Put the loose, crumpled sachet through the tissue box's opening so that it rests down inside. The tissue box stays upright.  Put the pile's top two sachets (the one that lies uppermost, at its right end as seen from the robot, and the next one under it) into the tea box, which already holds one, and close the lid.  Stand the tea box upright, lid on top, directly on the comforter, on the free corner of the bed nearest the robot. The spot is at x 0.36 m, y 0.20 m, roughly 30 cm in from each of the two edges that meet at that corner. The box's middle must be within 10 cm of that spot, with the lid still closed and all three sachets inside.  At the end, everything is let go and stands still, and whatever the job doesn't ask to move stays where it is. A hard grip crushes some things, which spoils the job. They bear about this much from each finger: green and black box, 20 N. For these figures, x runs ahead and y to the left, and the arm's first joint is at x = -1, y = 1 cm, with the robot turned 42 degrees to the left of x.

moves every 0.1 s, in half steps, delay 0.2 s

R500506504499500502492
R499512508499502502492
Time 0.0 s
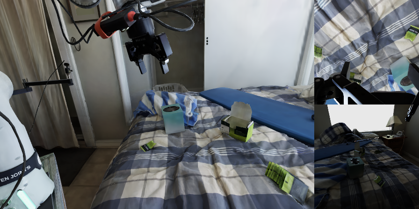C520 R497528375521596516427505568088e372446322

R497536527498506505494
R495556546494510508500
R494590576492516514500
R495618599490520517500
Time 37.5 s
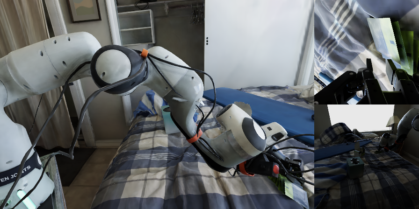C520 R612622356568571482466553577027e474520355

R484472491
R485476493
R488478492
R488478492
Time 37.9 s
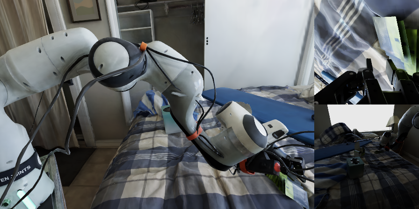C520 R611620355568571482466553577027e474517356

R489486491
R491496491
R494504495
R496508498
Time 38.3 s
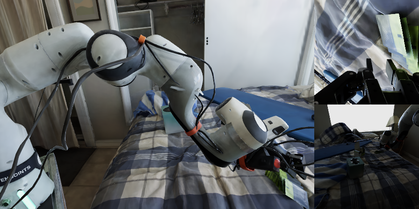C520 R610616355568571481466553578027e474513356

R500508500
R504504502
R506500501
R506500501
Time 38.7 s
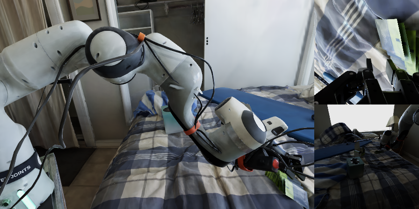C520 R609617354567572481466553578027e473512356

R506500501
R506500501
R506500501
R506500501
R506500501
R494502499495492506500
R479506497491482516500
R466508493486472522500
R454504490486468526500
R446500489485466528500
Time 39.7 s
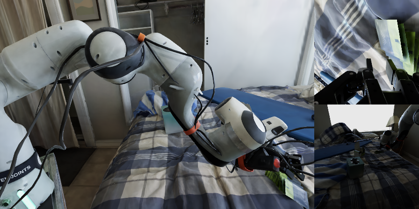C520 R609618355566573482461554574027e474512355

R440498492486466531500
R441504500488472527500
R442510507489478524500
R449520512493486516500
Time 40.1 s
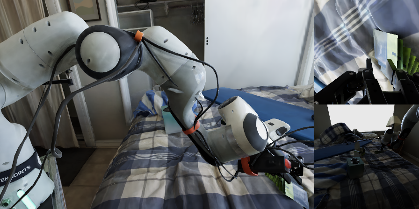C520 R605619352560579485445554563027e474508348

R454528514497490512500
R466524513499494508500
R475520511499496506500
R485512509
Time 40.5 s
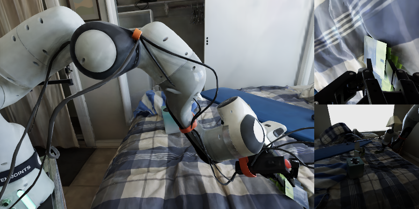C520 R600622353556582486437553557027e474506346

R493510506
R499514502
R507518499
R513516495495500496500
R519512493491502485500
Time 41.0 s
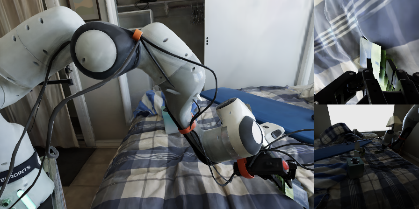C520 R599624353555582486436552557027e474506346

R523510493488504479500
R526506501488502477500
R523506513493500481500
R525506512493500481500
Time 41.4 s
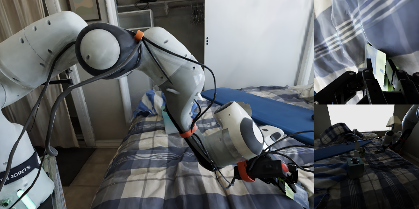C520 R600624349559579480440558555027e474508350

R528508506494500480500
R525508503495500482500
R520510505499498488500
R520508505500498491500
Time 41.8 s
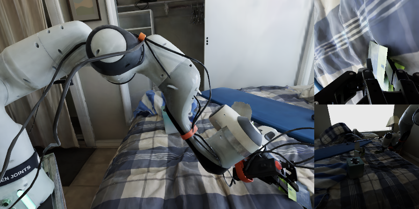C520 R602624350564572475446566553027e473512359

R521506503502498495473
R517504501502496495473
R517504501502498496476
R521498497502498495487
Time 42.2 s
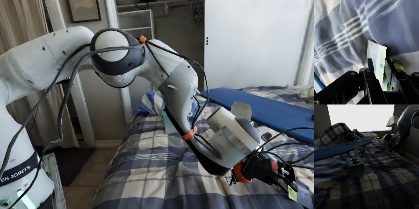C520 R602625350566570474448568552018e473514362

R524494491502500495495
R524494491502500495500
R524494491502500495500
R524494491502500495500
